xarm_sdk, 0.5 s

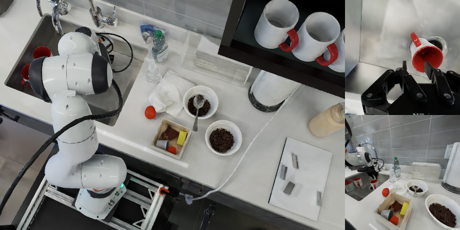R 487 273 -6, 14 4 -99, -31 95 -1, 39. Camera -8 -307 1401, 27 12 -96, 41 -91 0
arm.set_servo_cartesian([487.0, 273.0, -5.8, -179.7, 8.2, -162.0])
arm.set_gripper_position(398)

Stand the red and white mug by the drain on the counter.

arm.set_servo_cartesian([498.5, 280.0, -59.1, -178.9, 8.5, -161.9])
arm.set_gripper_position(400)
